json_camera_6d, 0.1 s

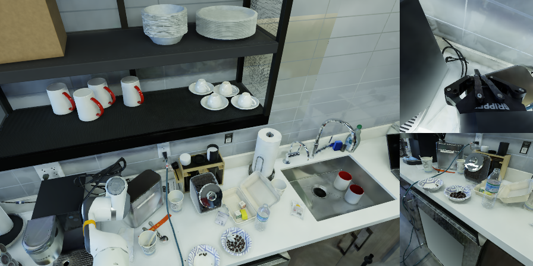R -422 281 1345, -27 21 94, 83 -44 34, 1. Camera 1287, 0 -78 -63
{"arm": {"position": [-0.422, 0.281, 1.345], "rotation": [-0.489, -0.871, 0.059, 0.830, -0.443, 0.339], "gripper": 0.001}}

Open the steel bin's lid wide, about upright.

{"arm": {"position": [-0.419, 0.293, 1.343], "rotation": [-0.497, -0.865, 0.069, 0.817, -0.439, 0.374], "gripper": 0.000}}
